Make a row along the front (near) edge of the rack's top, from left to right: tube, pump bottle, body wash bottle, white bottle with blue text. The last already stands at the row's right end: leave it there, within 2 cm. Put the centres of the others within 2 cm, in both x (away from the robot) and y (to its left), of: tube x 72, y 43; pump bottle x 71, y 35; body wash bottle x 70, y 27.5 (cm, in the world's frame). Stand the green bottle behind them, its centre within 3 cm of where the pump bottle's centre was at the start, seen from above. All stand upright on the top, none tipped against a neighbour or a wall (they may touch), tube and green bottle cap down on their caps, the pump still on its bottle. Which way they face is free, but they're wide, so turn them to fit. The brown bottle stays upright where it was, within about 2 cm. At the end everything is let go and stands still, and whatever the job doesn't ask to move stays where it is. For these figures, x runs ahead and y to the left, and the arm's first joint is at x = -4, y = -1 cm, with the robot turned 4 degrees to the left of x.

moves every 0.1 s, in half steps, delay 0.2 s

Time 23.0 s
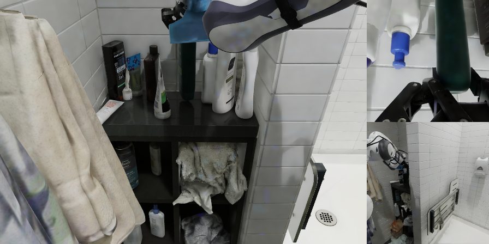C533 R504549437492564577401501490043e587495300

R458506506504492501490
R460506510506494502490
R466508514505496504490
R471512515505496504490
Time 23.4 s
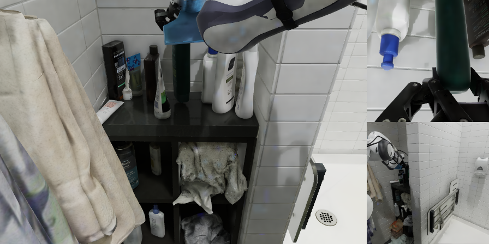C533 R501549434490564576401501486043e586495300

R474516518505496504490
R475520516505496504490
R473520515505496504490
R475514516505496504490
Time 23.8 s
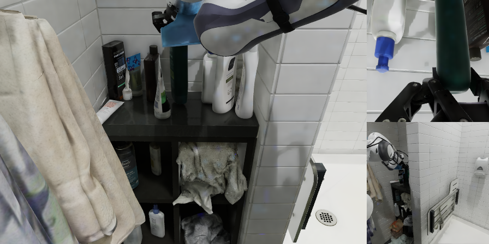C533 R499551434490565576401501486043e586496300

R477508517506498502490
R477504517508498503490
R477502517508498503490
R479502517508498503490
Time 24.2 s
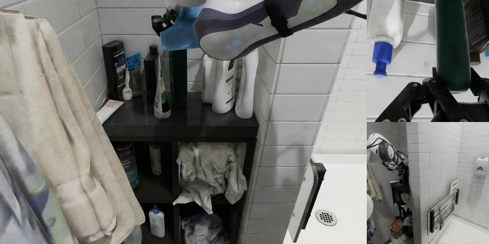C533 R499553434489565575401501485043e585497300

R481502518506498502490
R484500518506498502490
R486496515506498502490
R491496511
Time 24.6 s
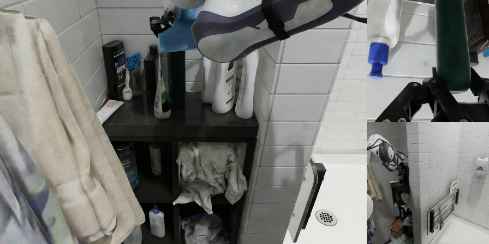C533 R497553434489564576401501484043e585498301

R496496505
R500496503
R503496500
R504496498
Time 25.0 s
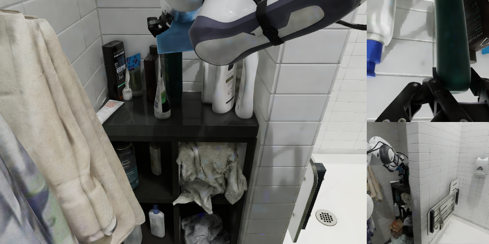C533 R496553436487563577401501484043e583501302

R504496498
R502496497
R502498497
R502498497
R502498497
R502498497
R502498497
R502498497499502502520
R502498497499502502520
R502498497499502502520
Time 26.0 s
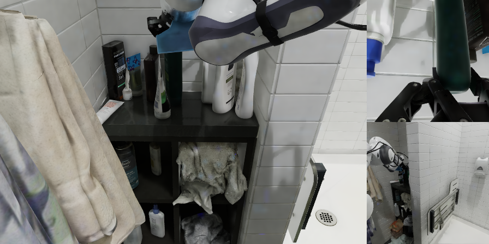C533 R496553436487562577401500484043e583501302

R502502497497502500513
R504510495
R504516495
R504516495
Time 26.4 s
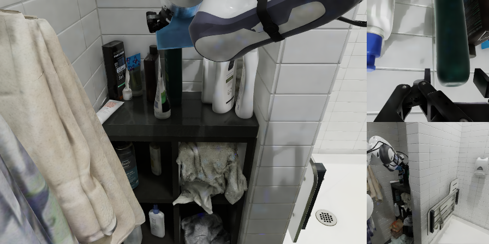C533 R495551436487562578401500484063e584500301

R502512497
R501508498
R501504498
hold
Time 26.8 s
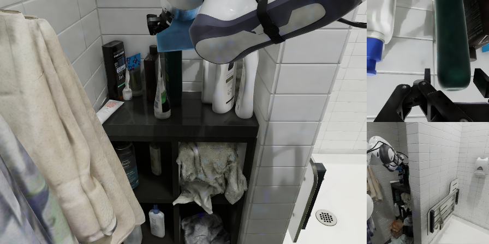C533 R496553436487562577401500484063e584500301

hold
R506486479503508500500
R512470461507516500500
R526462447510522500500
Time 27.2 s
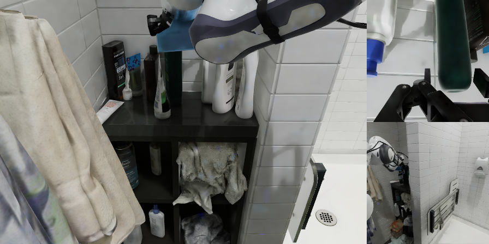C533 R496553436488563577401500485063e583500301

R538458441512528497500
R558464441515534497500
R571474443516538495500
R586488447519542495500
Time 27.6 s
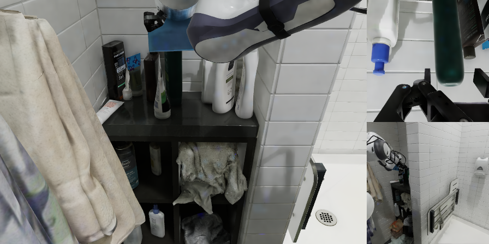C533 R496550431494561579400498493063e582495297

R594496449520546493500
R595502454522544494500
R583500460519540495500
R569498469519532495500
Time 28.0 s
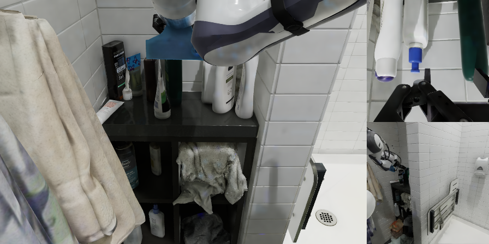C533 R508549422516555582402500519063e580487288

R546492482514520495500
R537490488514514495485
R532488491512512497485
R529486492514512495489
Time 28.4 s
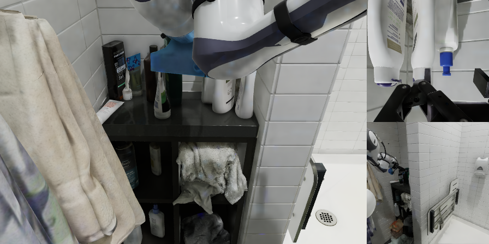C533 R518552417532550581407501537062e578485283

R522486491511510496500
R516486492511508496500
R515486494511506496500
R514486495511506496500
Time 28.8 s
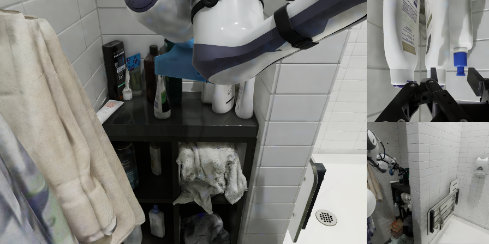C533 R523553416538548579410501543048e578485282

R514488495511506496500
R508486499511504496500
R502486501508500496500
R496486505508498496500
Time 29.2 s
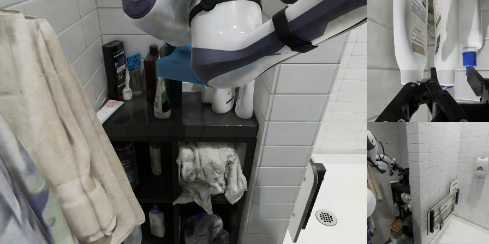C533 R526553414544546577413501549048e577485282

R495484506507496498500
R494486508507496498500
R494486508507496498500
R494488505507496498500
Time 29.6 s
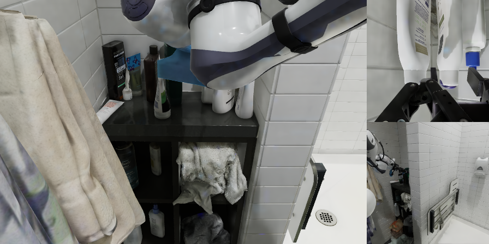C533 R527553413545545577413501550048e577485281

R494492505506496499500
R495496504
hold
hold
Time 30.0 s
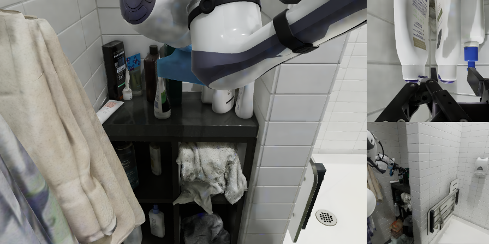C533 R526551414545542579413501549048e577485281

hold
R499504502
R497502500
hold
hold
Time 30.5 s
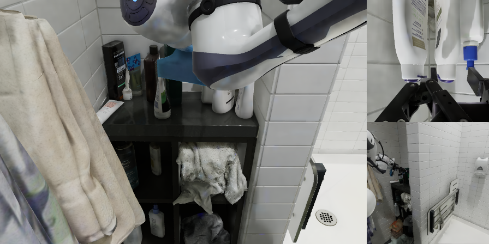C533 R526551414544542579413500549048e577485281

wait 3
R507506513
R515514527
R524524544
R530530556
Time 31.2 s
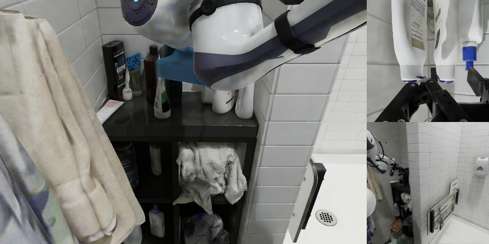C533 R526551415544542580412500548048e577485281

R522530550
R516528548
R509524544
R500518536
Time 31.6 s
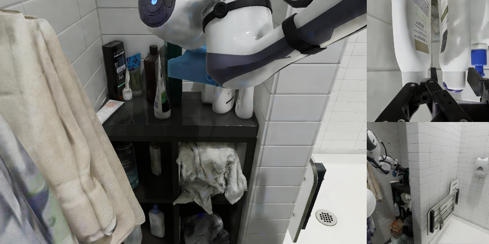C533 R532554420544543579412500548048e578486283

R499516534
R499516532
R497512528
R496510525
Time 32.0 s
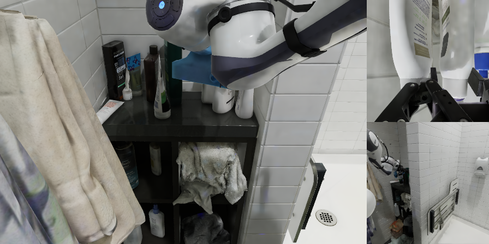C533 R533556423543543579412500548048e578487285

R494508521
R494508521
R494506518
R493504512
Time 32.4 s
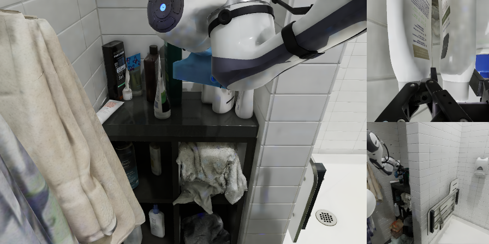C533 R533557424543543579412499548048e578488286

R495502506498500499460
R497498500498500499460
R500498497496500499460
R502498494496500499465
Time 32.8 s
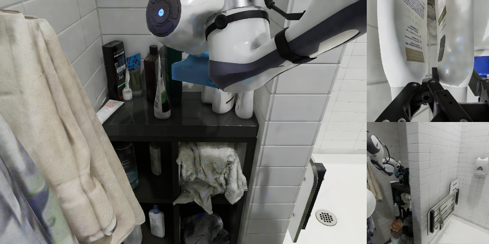C533 R533558426544542580412499548044e577491288

R502498494497500500468
R502498494497502500468
R502498494497502500468
R502498494
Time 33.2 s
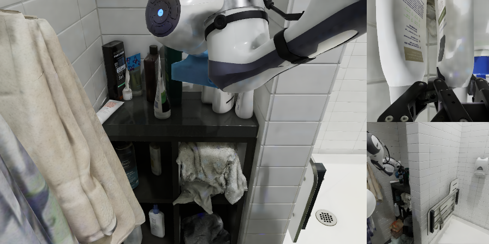C533 R532558427543541580412500548031e577491288

R502498494
R502498494
R502498494
R498482486
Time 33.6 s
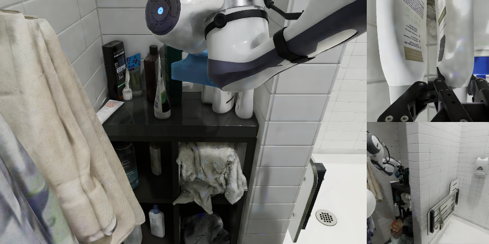C533 R532558427543542580412500548031e577491288

R493466480
R493466482
R498468486
R503474492
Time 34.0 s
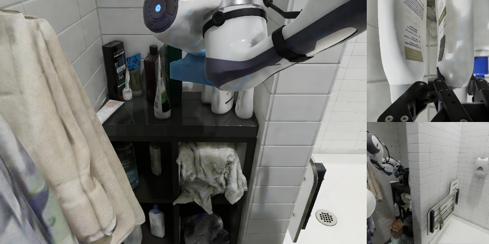C533 R531557425544543579412500548031e577491288

R506480495
R506484495
R506484495
R506484495
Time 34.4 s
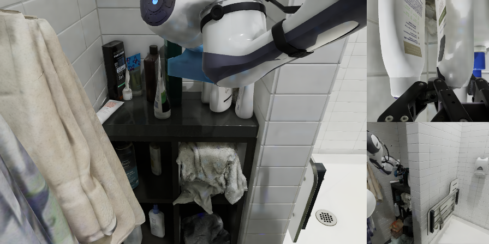C533 R531555425543544579412500548031e577490287

R505486496
R505490496
R504496498
R506500499
